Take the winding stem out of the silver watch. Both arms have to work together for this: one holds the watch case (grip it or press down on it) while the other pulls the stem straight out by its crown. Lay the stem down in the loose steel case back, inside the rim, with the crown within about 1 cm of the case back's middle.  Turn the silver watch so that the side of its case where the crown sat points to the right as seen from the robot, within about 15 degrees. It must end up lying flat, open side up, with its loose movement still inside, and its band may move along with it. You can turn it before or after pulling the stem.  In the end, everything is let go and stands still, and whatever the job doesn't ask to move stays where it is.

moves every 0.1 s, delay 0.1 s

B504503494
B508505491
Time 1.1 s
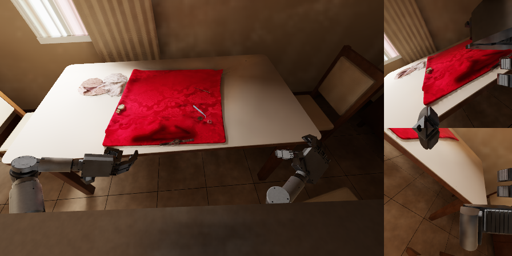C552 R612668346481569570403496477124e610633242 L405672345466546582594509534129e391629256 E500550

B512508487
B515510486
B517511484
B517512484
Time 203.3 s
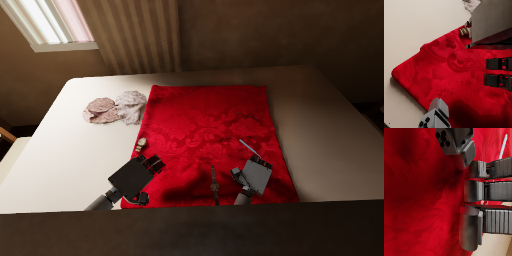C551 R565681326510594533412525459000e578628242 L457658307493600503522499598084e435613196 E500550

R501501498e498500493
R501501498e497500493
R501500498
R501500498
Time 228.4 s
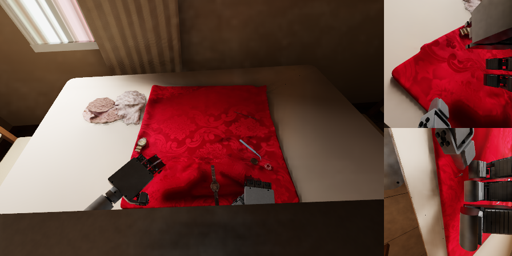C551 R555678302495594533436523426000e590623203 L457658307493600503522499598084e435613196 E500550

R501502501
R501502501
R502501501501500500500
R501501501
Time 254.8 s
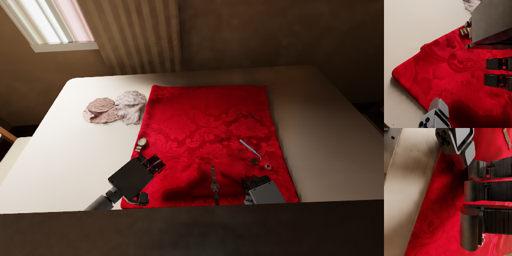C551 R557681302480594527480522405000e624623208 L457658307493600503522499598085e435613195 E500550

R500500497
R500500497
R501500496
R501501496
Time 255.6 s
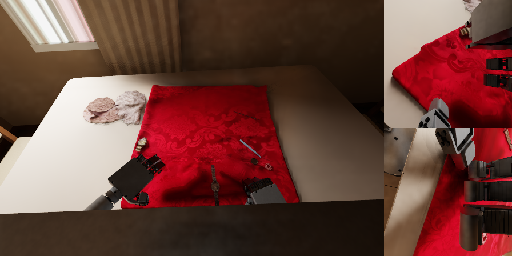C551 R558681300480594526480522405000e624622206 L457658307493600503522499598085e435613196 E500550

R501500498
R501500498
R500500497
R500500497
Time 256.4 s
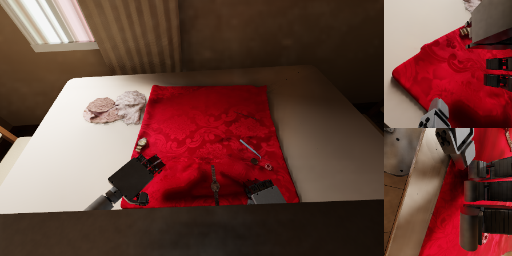C551 R558681298480594526480522405000e625622205 L457658307493600503522499598085e435613196 E500550

R500500498
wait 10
R500499500
R500497500
R500494500
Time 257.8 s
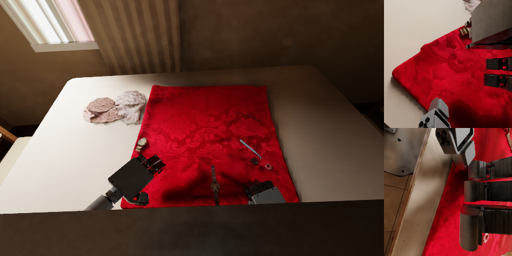C551 R558681297480595526480522404000e626621205 L457658307493600503522499598085e435613196 E500550

R500492500
R500493497504495499514
R500494494509489498509
R501496496508491498511
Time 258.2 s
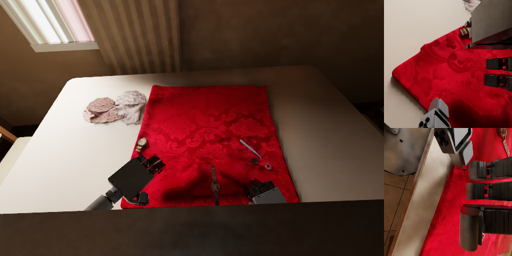C551 R558679295479593529488527404009e629621206 L457658307493600503522499598085e435613196 E500550

R501498498506495498508
R500499498504496499505
R501499498504495499500
R501499498504495499500
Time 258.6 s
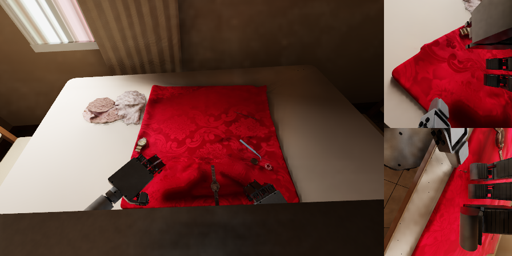C551 R558678294478592534496534406015e633621210 L457658307493600503522499598085e435613196 E500550

R500499499503497499500
R500499498503497499500
R500499498504496499500
R500499498504495499500
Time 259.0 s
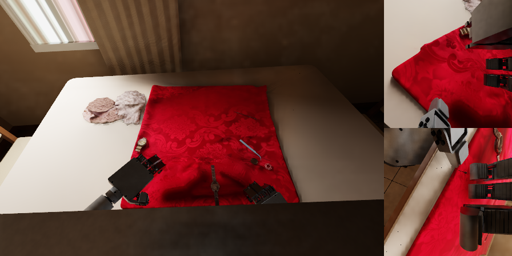C551 R558678293478590537501538408015e635621213 L457658307493600503522499598085e435613196 E500550

R500499498504496500500
R500499498504496499500
R500499499504496499500
hold
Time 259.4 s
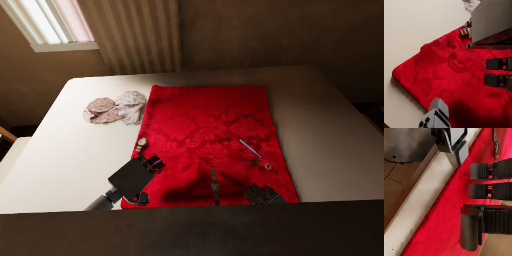C551 R558677292476588541508543410015e637621215 L457658307493600503522499598085e435613196 E500550

hold
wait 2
R500501500
hold
R500502500
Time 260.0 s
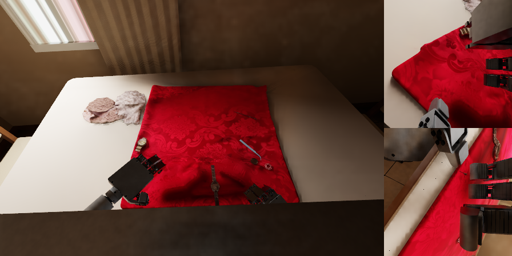C551 R559678292476588541508544411015e637621216 L457658307493600503522499598085e435613196 E500550

R500502500
R500502500
R500502500
R500502500
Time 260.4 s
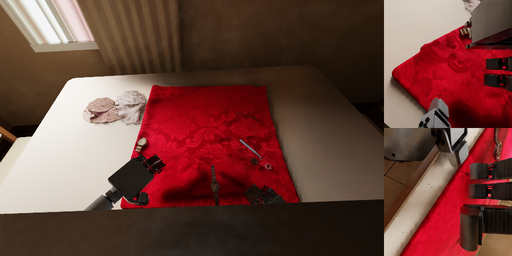C551 R559678292476588541508544411015e637621217 L457658307493600503522499598085e435613196 E500550

R500503500
R500503500
R500502500
R500502501
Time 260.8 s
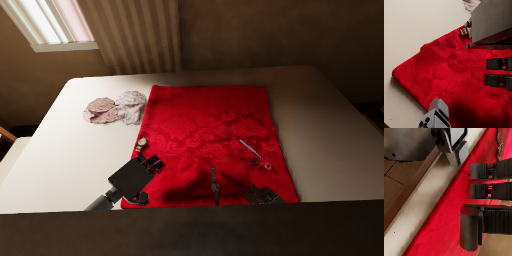C551 R559679292476588541508544411015e636622217 L457658307493600503522499598085e435613196 E500550

R500502500
R500500500
hold
hold
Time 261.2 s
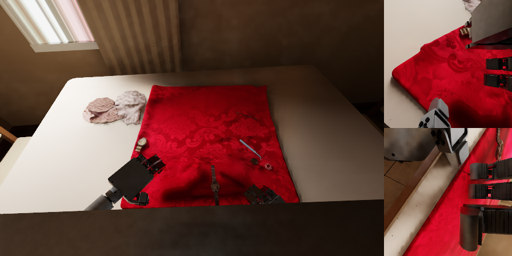C551 R559679292476588542508545411015e636622217 L457658307493600503522499598085e435613196 E500550

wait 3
R500500501
R500500502
hold
R500500502
R500501502
R500501502
hold
R500500502
hold
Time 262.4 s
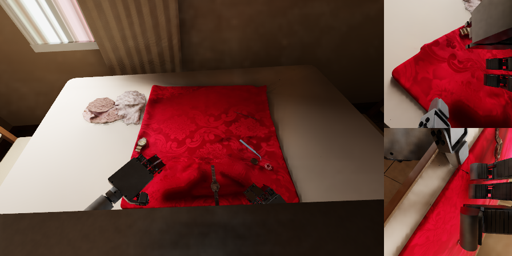C551 R559679293476588542508545411015e636622218 L457658307493600503522499598085e435613196 E500550

R501500502
hold
R500500502e497501497
hold
R500500501
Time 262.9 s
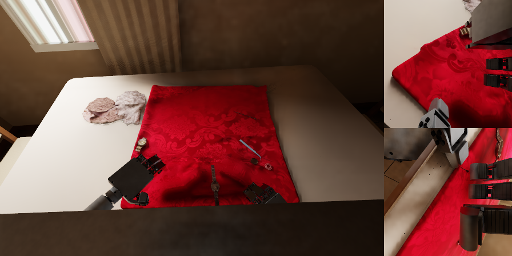C551 R559679294475588542508545411015e635622218 L457658307493600503522499598085e435613196 E500550

R500500502
hold
R500501502
hold
R500500502
hold
R500500502
hold
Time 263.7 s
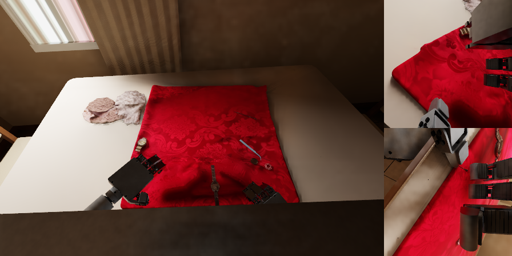C551 R558679295475588541509544411015e635622218 L457658307493600503522499598085e435613196 E500550

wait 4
R500501500
R500501501
hold
hold
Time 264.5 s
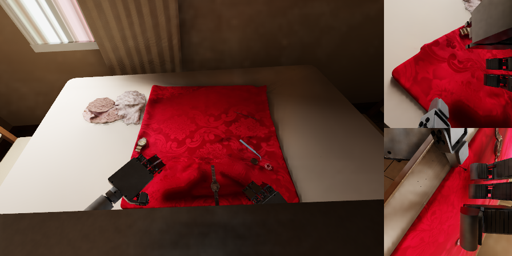C551 R558679295475588541508545411015e635623218 L457658307493600503522499598085e435613196 E500550

R500501501
hold
hold
R500500501
hold
R500500501
R500501501
R500500502
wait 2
R500501501
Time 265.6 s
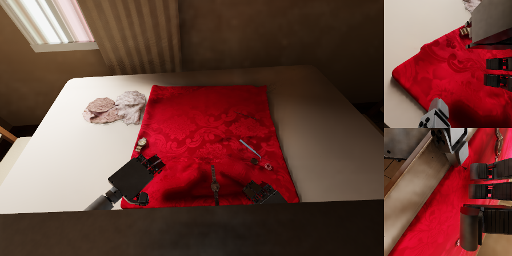C551 R558679296475588541509544411015e635623218 L457658307493600503522499598085e435613196 E500550

hold
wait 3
R500500499
R500499498
hold
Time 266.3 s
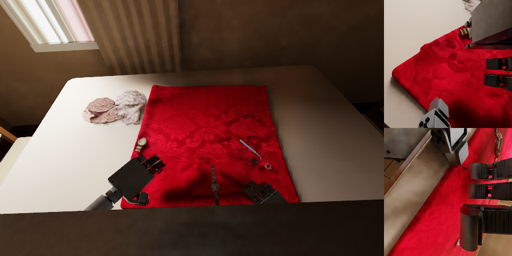C551 R558679296475588541508545411016e635623218 L457658307493600503522499598085e435613196 E500550

hold
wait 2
R500498499
R500496498
R500498499495500500500
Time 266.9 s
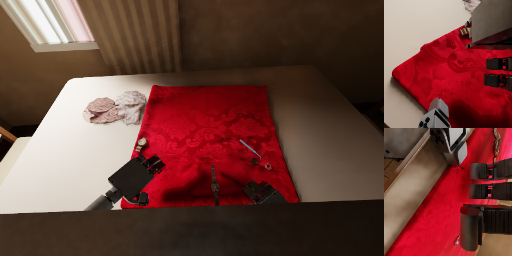C551 R558678296475587542508545411017e636622218 L457658307493600503522499598085e435613196 E500550

R501500500489500501500
R501501500487501501507
R501502499487501500507
R501502499488501501500
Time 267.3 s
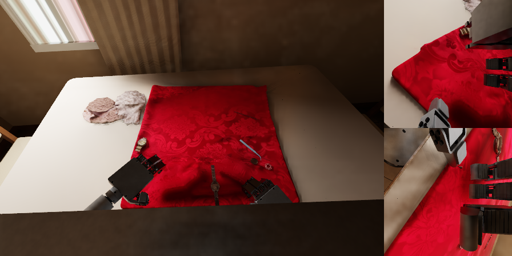C551 R558678297475593527507529405021e639619215 L457658307493600503522499598085e435613196 E500550

R501503500488501501500
R501502500493500500500
hold
hold
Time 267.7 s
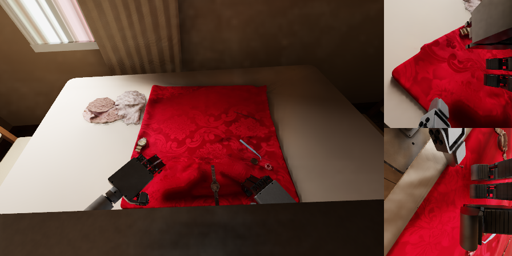C551 R559678297475595517506519402022e641617213 L457658307493600503522499598085e435613196 E500550

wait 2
R500501499499500501500
R501501498497500501500
R501501498497500500500
R501500498
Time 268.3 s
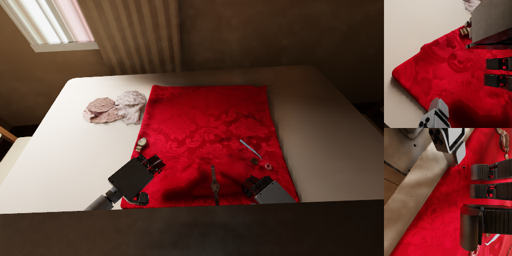C551 R559678296475596514506516401022e641617213 L457658307493600503522499598085e435613196 E500550

R501501498
R501502498
R500502498
R500502499
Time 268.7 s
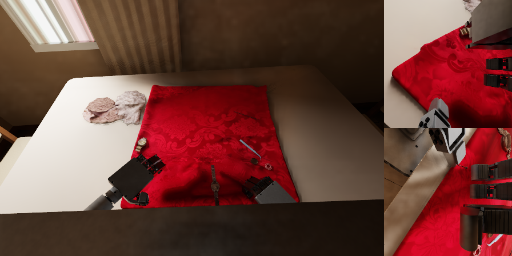C551 R559679295475596513506515401022e642617212 L457658307493600503522499598085e435613196 E500550

R500502500
hold
hold
hold
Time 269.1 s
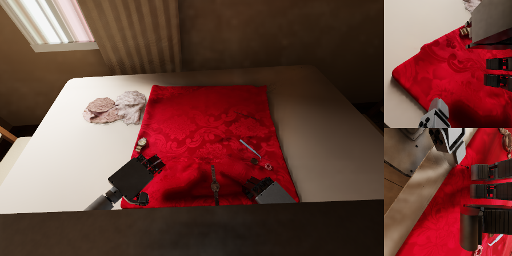C551 R559679295475596514506516401022e642617212 L457658307493600503522499598085e435613196 E500550

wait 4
R500500500500500498500
R500499500500500496500
R500499500500500495500
R500501500500500495500
R500502499
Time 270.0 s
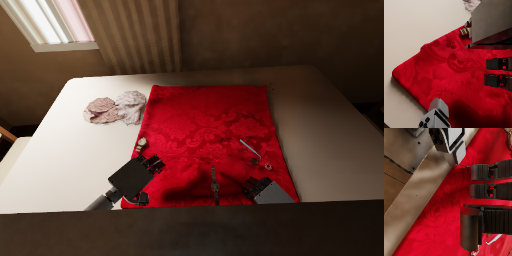C551 R559679295481597514508516402022e641616211 L457658307493600503522499598085e435613196 E500550

R500502499
R501501499
R501500498
R501500498
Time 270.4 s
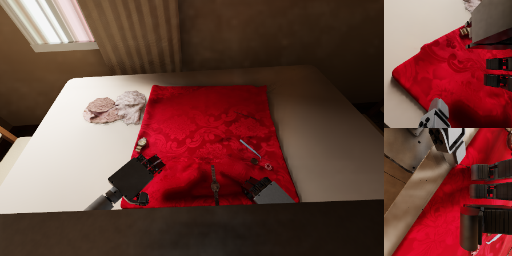C551 R560679295481597514507516402022e641616210 L457658307493600503522499598085e435613196 E500550

R502500498
R501500498
R501501498
R501501498
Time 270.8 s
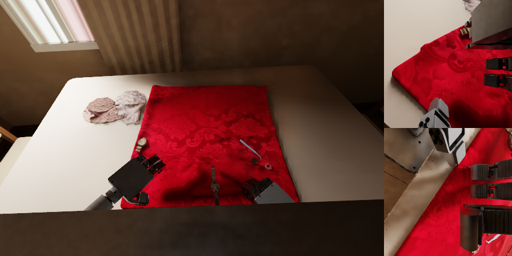C551 R560679294481597514507516402022e641616210 L457658307493600503522499598085e435613196 E500550

R501500498
R501500498
R501500498
R501500498
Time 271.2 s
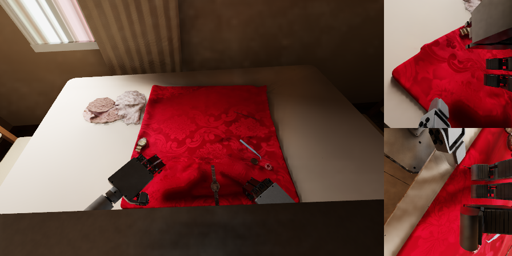C551 R560679294481597515507516402023e641616209 L457658307493600503522499598085e435613196 E500550

hold
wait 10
R500500501
R500499502
hold
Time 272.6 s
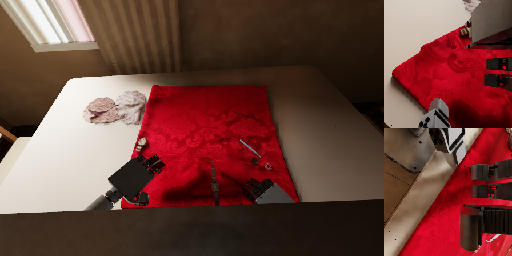C551 R560679294481597514507516402023e641615209 L457658307493600503522499598085e435613196 E500550

R500499502
R501499503501499499500
R501499502
R500499502501499499500
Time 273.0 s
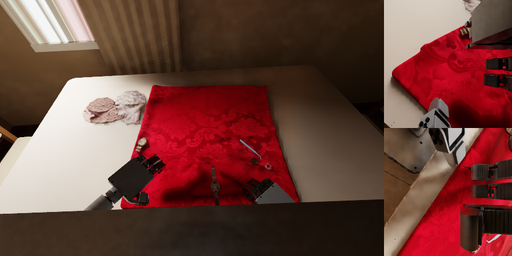C551 R561679293481597514508516402023e642615209 L457658307493600503522499598085e435613196 E500550

R500499502
R500499502
R500499503
R500500503
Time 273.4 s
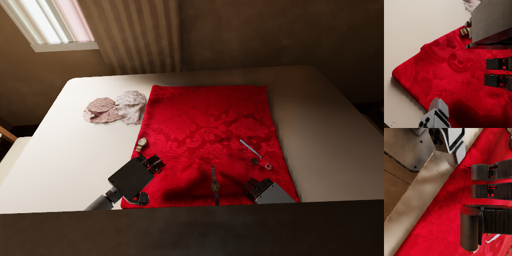C551 R561679294482597514509516402023e642615210 L457658307493600503522499598085e435613196 E500550

R500500502
hold
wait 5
R500499501501500498500
R499499502501500495500
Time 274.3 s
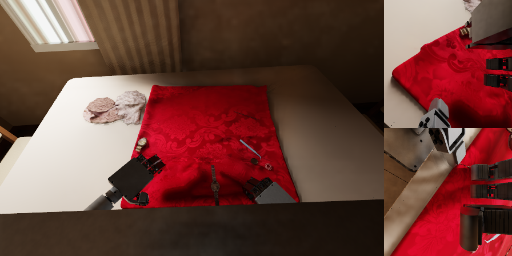C551 R561679295484597515509517402023e642616210 L457658307493600503522499598085e435613196 E500550

R499499501500500496500
R499499501500500495500
R499499502500499493500
R499499501500500496500
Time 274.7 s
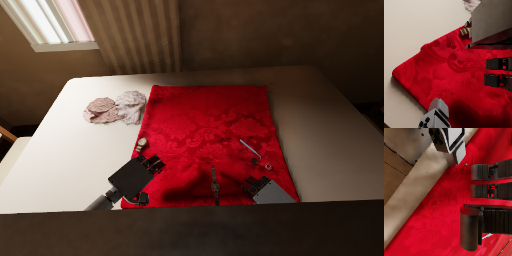C551 R560678296492598516511517402023e639616207 L457658307493600503522499598085e435613196 E500550

R499500500500500495500
R499500501501500493500
R499500500500500496500
R500501500
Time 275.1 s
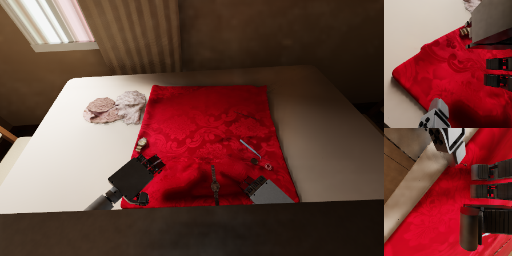C551 R560678296498599516512516402023e636616204 L457658307493600503522499598085e435613196 E500550

R501502500
hold
R500501501
hold
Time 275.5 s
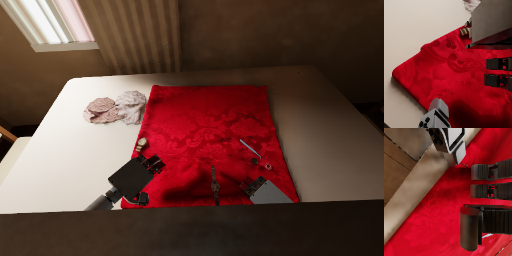C551 R560679296498599515512515402023e635616203 L457658307493600503522499598085e435613196 E500550

R500501500
R500500500
R500500500
hold
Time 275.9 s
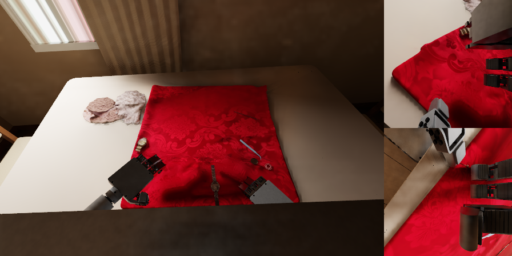C551 R560679296498599515512515402023e635616203 L457658307493600503522499598085e435613196 E500550

hold
hold
R500501500
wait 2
R500501499
R500501498
R500501497
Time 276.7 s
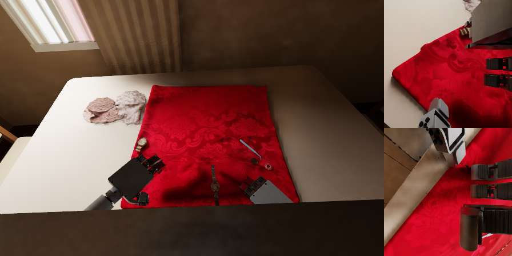C551 R560679296498599516512516402023e635616203 L457658307493600503522499598085e435613196 E500550

R500501497
hold
R501501498
R501501498
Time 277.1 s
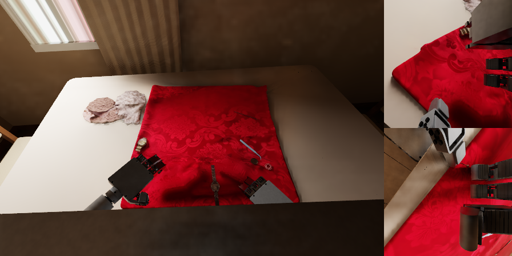C551 R560679296499599516512516402023e636616203 L457658307493600503522499598085e435613196 E500550

R501501498
R501501498
R501501498
R501501498
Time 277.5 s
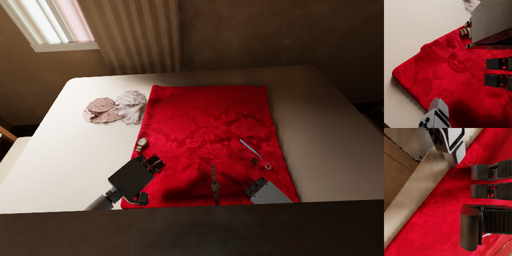C551 R561679295498599516511516402023e636615203 L457658307493600503522499598085e435613196 E500550

R501501498
R501502497
R501502498
R501501498
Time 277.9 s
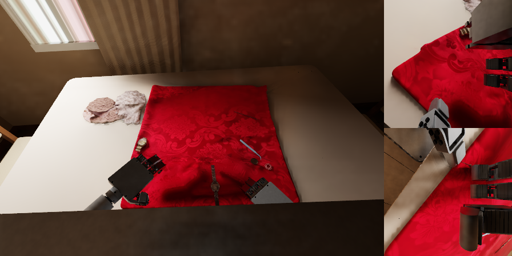C551 R561679295498599517511517402023e637615203 L457658307493600503522499598085e435613195 E500550

R501501498
R501501498
R500500498
hold
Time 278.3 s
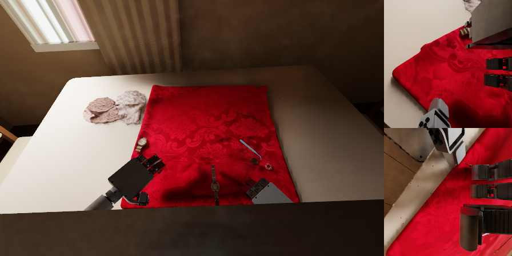C551 R562679294499598517512517402023e637615203 L457658307493600503522499598085e435613195 E500550

hold
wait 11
R498500499
R498500499
R498501499
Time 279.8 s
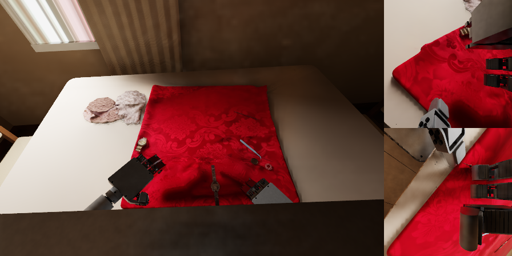C551 R561679294499598517512517402023e637615202 L457658307493600503522499598085e435613196 E500550

R498501498
R499501498
R499501498
R499501497
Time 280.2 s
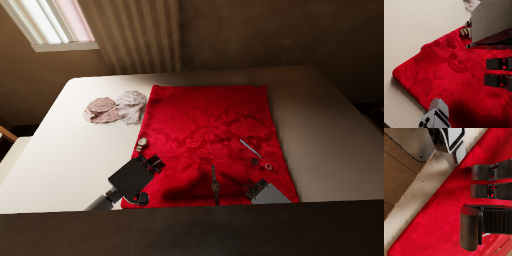C551 R561679293499599517512517402023e637615202 L457658307493600503522499598085e435613196 E500550

R499501497
R500501498
R500500499
hold
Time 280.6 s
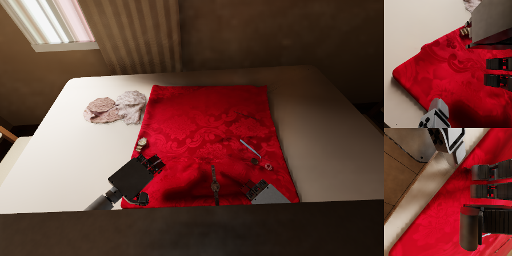C551 R561679293499599517512517402023e636615202 L457658307493600503522499598085e435613196 E500550

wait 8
R500500502
R501500505
R501500503
R500498504
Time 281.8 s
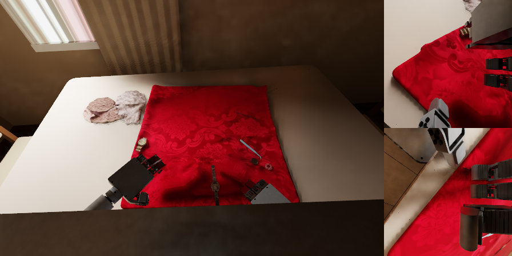C551 R560679293499599516512516402023e636615202 L457658307493600503522499598085e435613196 E500550

R500497505
R501495505499498500500
R502494505499496500500
R503496504
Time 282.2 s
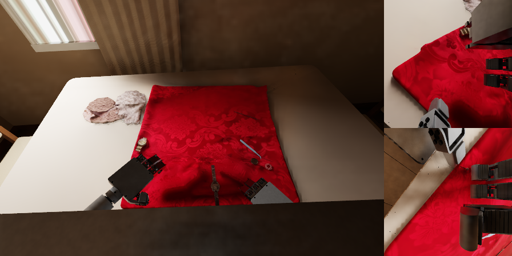C551 R560678294498599514515514402023e637615203 L457658307493600503522499598085e435613196 E500550

R503499502
R502500500
R502500501
R502501501
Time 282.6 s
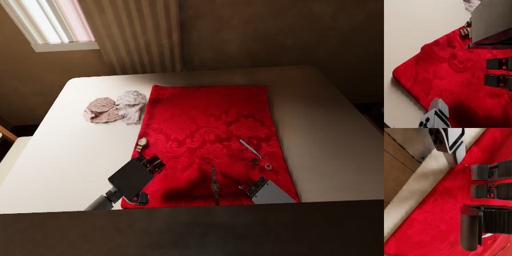C551 R561678294498599514516514402023e639614204 L457658307493600503522499598085e435613196 E500550

R503500501
R503500501
hold
R501501501
